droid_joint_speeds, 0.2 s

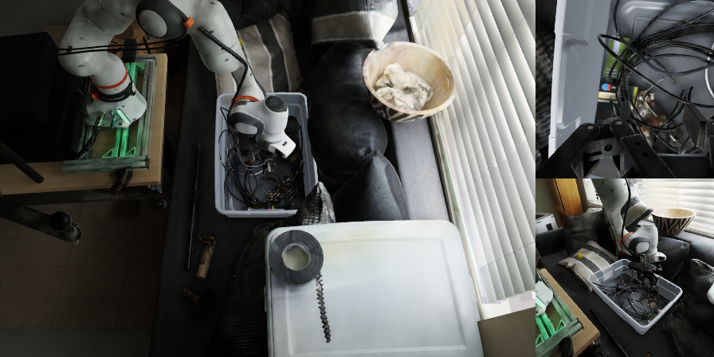R joints -10 46 -11 -118 -6 159 -20, 487 -230 -116, -14 -14 -98, -13 98 -12, 52. Camera 472 -891 1128, 2 45 -89, 100 -6 -1

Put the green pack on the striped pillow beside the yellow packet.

[0.07, 0.53, -0.10, 0.70, 0.07, -0.52, 0.28, 0.40]
